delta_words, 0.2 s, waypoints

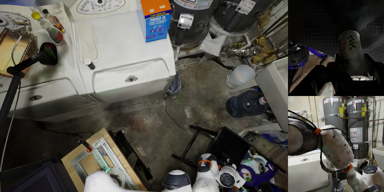R 618 1159 -232, 53 85 2, -7 2 100, 42. Camera 973, 0 97 24, 100 0 0

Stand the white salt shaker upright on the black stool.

R right 6 down 9 near 2 tipaway 1 tipright 1 close 11
